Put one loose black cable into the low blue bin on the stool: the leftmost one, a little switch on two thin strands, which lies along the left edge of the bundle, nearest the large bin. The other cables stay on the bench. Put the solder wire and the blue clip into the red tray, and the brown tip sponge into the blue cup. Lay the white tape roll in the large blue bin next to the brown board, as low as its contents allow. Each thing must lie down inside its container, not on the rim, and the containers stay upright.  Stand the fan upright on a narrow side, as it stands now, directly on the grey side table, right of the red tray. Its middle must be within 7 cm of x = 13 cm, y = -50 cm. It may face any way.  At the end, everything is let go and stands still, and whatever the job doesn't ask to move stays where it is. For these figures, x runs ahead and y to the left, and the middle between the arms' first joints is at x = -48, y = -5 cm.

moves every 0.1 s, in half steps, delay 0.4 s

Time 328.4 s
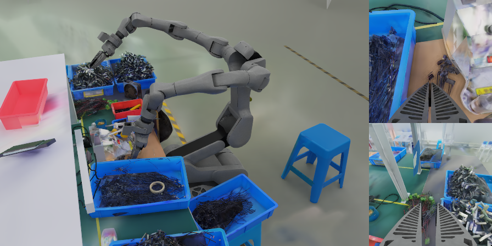C534 R360715720433564462450499587034e493680758 L439773560466593486481508598002e539659585

L496496505
L496496505
L498496506
L498496506
L499496504
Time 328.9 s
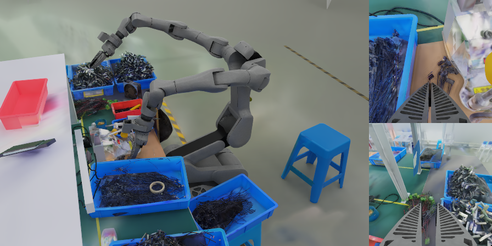C534 R360715720433564462450499587034e493680758 L439770560466593485481508598002e539658585

hold
hold
hold
hold
L511500504
